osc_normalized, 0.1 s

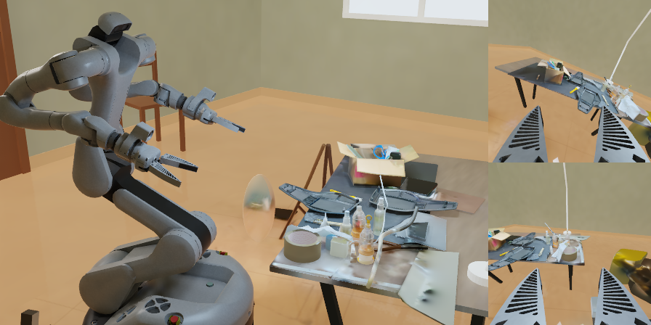R 221 -255 208, 94 1 -35, 1 -100 1, 119. L 217 261 209, 94 0 -35, 12 -95 29, 119. Base. Camera 882 -1688 824, -30 89 -34, 95 31 0

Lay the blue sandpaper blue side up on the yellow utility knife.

[0.000, 0.000, 0.000, 0.000, 0.000, 0.000, -0.98, 0.000, 0.000, 0.000, 0.000, 0.000, 0.000, -0.99, 0.001, 0.019, 0.001]
